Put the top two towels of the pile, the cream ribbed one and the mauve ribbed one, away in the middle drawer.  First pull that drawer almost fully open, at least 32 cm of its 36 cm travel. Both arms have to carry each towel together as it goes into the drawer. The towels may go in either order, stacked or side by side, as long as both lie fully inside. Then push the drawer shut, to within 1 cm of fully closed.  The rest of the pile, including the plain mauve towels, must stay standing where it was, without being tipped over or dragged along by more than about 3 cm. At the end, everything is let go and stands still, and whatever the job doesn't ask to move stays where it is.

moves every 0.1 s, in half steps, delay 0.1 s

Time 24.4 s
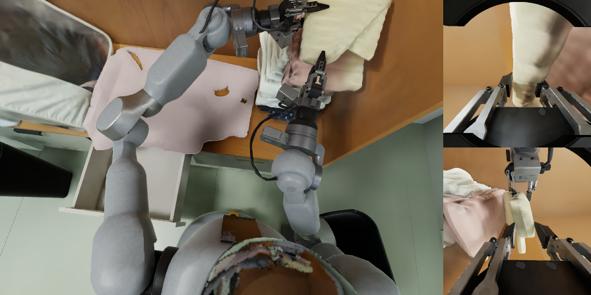C573 R563617353527487595497401488041e578699238 L570614385599494513505600506038e436641311

R450502497502478506490 L426504498500480506490
R470500496502486504490e522498497 L454502495500488504490
R470500496500486504490e520496501 L454500495502486504490
R460500498500484504490 L440500497502482506490
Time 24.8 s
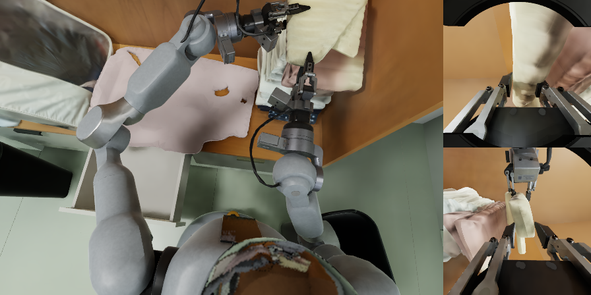C573 R555618353515488598502401487041e580699236 L558615386597498524501600506038e423643306

R450500497502480504490 L426500496502480506490
R470500498502486502490 L454498495500486504490
R472502498500486504490 L453500493500486504490
R462502498500482506490 L440500494500482506490
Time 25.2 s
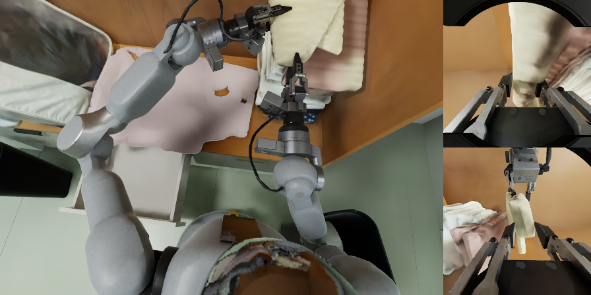C573 R547618353504487599506401487041e582699236 L546616386593501536496600506038e413643300

R452502497500480506490 L427500492500480506490
R472500498500488502490 L455498493502488504490e468508472
R472502498500486502490e516496499 L453498491502488504490e470510470
R462502498500482506490e520496499 L437498492502482506490
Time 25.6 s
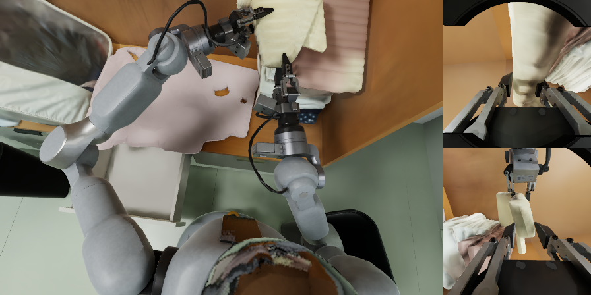C573 R539619352492488599511401488041e583699235 L534616385588504547492600505038e404643293

R454502499502480506490 L427496490502480506490
R470498500502488504490 L453492493502486504490
R470504500500486504490 L453498491500486504490
R460504500500482504490 L437498490500482506490
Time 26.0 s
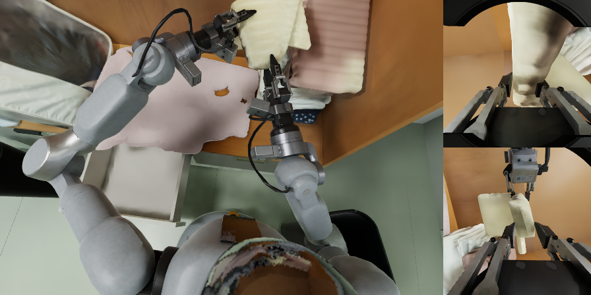C573 R531619352481486597516402489041e586698234 L522617384582507557488599505038e396642286

R454504499500480506490e520494507 L427496486502480506490
R472502502500488504490e525492511 L453494491502486504490e478500469
R472504502500488504490 L453496491500486504490e480502469
R460506502498482506490 L439500488500482506490
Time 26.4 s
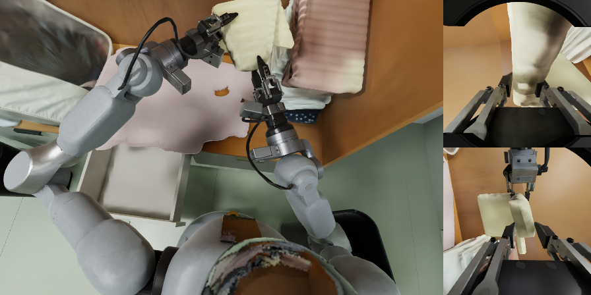C573 R522620351470485594521403492041e588697235 L510617382574510567485599503038e389640277

R452510501498478506490 L427502484500480508490
R470506502498488504490e521492511 L453498489500486504490
R472510502496488504490e523490513 L455504489498488504490
R460516500494484506490 L441510485496484506490
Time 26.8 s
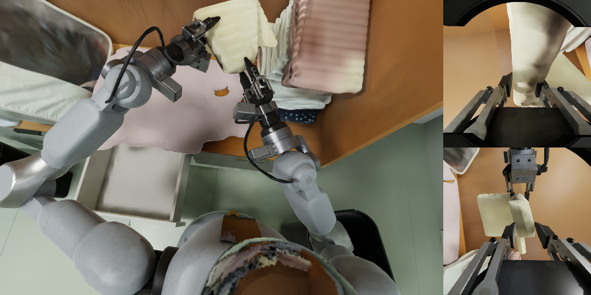C573 R514621350459485590525403496041e590697236 L499619380565513575480598500038e384637269

R452520499494482508490 L431514482494480508490
R470514502496488506490e511494509 L455506489496488506490
R470520502492488506490e515492511 L457514488494490506490
R460524500490486507490 L445520487492486506490
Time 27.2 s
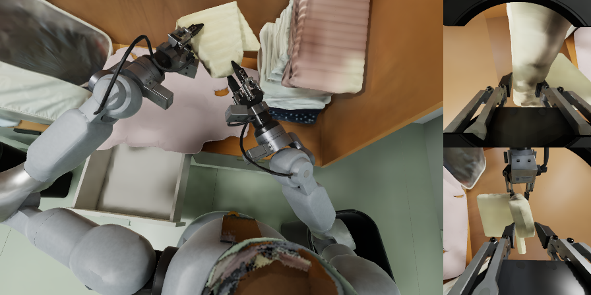C573 R506624350450487586530405502041e591696238 L487622377556520581476597493038e379633261

R452530501488484509490 L435524484490482509490e481482455
R470520502492490506490 L457514488494488506490e490492473
R470524502490490507490e509494510 L459518488494490506490
R462534500486488507490e511494513 L447530485488488509490
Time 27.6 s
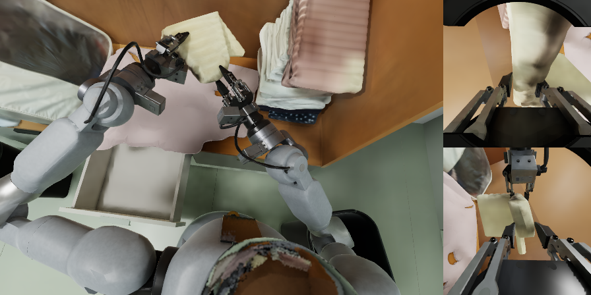C573 R498629349443489581534407511041e590696239 L477627375546527584473595485038e376630254

R454538501484486507490 L439536484486486509490
R472526502490492507490 L461520490492490506490
R470528504490492507490 L461520490492490506490
R462536502486488509490e503496510 L449528485488488509490
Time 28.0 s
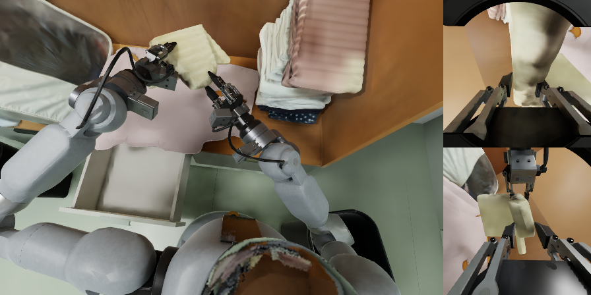C573 R490635348437493577536409522042e590695241 L467634372538536585469592474038e374625248

R454542501482486509490e505494516 L439538482484486509490
R472528502488492505490 L463522490492490504490
R470530504488490507490 L461520488492490506490
R460536502486488509490 L449528485488488509490
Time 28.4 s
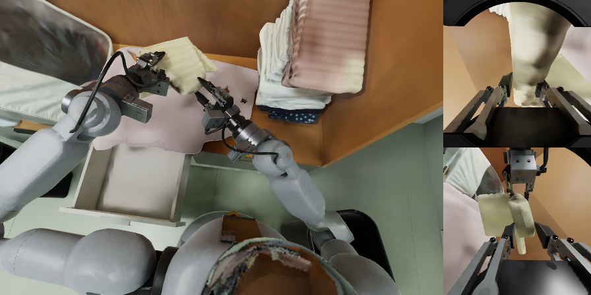C573 R482641347431496572539414533042e590695243 L457641369529546584468587464038e373621243

R454544501482486509490e497496514 L441534481484486509490
R470532502488490507490e511490517 L461522488490490507490
R470530502488490505490 L463520488492490506490
R460538498484488507490 L451528483488486509490
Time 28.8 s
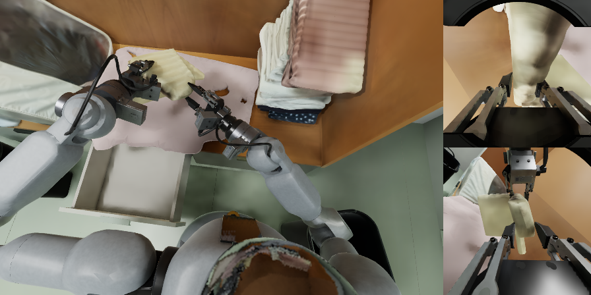C573 R474647346425498566540419544042e589694245 L447647366519554582467582453038e373619239

R450546497482486509490 L441536477484484509490
R468532500488490507490e503494516 L461520486490490507490
R470534494486490505490e511490517 L465522480490492505490
R465538488484488505490 L458528472486490507490
